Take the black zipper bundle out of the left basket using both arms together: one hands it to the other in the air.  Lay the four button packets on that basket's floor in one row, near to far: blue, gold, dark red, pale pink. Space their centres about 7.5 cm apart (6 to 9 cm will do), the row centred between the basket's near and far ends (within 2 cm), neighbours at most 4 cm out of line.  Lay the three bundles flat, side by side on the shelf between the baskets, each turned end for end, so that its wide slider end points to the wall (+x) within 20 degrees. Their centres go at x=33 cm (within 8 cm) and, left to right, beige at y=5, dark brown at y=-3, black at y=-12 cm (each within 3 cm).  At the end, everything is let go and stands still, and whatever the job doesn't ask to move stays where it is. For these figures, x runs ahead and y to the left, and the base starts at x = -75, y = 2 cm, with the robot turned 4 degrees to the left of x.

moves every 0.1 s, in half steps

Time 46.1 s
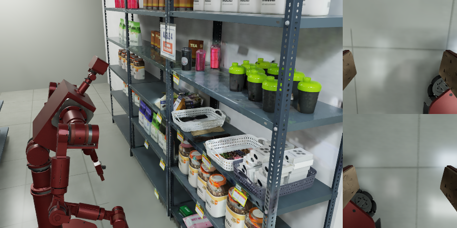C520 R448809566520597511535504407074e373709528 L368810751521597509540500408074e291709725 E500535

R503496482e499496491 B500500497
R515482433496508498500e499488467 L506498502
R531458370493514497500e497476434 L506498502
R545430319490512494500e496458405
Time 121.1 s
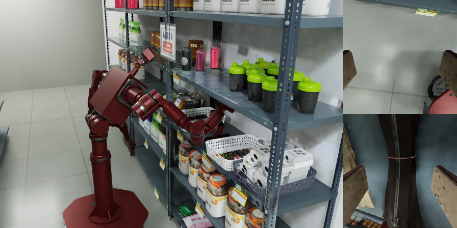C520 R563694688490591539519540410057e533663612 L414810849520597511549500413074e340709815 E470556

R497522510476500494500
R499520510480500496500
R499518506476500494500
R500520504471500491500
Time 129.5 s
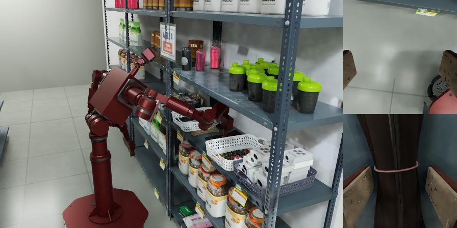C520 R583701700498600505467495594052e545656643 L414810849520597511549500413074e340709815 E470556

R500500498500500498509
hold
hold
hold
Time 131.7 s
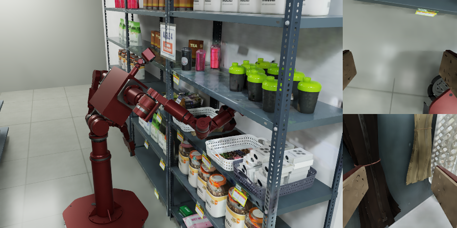C520 R577686702482580557473440575057e539661624 L414810849520597511549500413074e340709815 E470556

R404494568501492512500e494550542
R413494555499494510500e493546540
R443498531e494530526
R477500512e495514510
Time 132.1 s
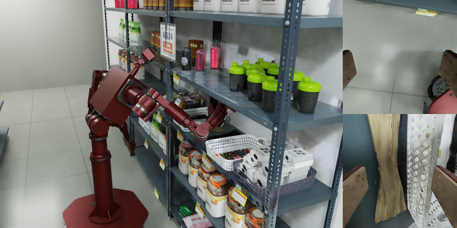C520 R561685712475579556474439574057e538669631 L414810849520597511549500413074e340709815 E470556

R496500502
hold
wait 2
R498512504492500497494
R495522510485498493494
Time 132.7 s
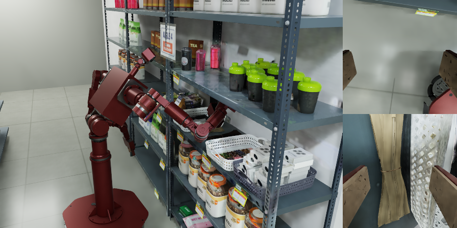C520 R561687713476582553474442577053e538669632 L414810849520597511549500413074e340709815 E470556

R497518510487498493500
R497518510485500493500
R495522510481500490500
R495522510483498493500
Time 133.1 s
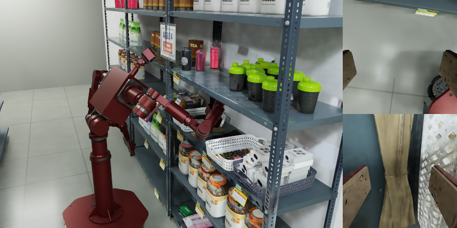C520 R560692715481589542470454584052e540668637 L414810849520597511549500413074e340709815 E470556

R497522510483498493500
R495524510481498490500
R495522510483498493500
R497522508483500493500
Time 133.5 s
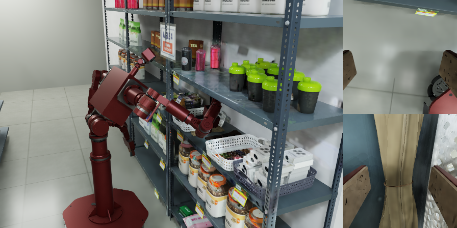C520 R559697716486595529466468589052e541667643 L414810849520597511549500413074e340709815 E470556

R498526506481500490500
R500518502487500493500
R500504502494500498460
R500500502498500500460
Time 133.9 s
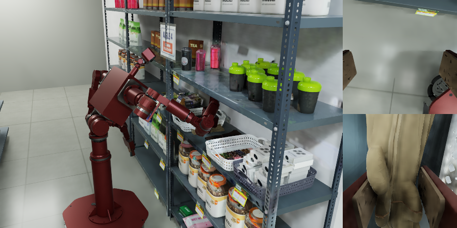C520 R559700717490597521465477591032e542667646 L414810849520597511549500413074e340709815 E470556

R500500500500500500469
R500500500500500500469
R500500500500500500469
R500490500514500505490
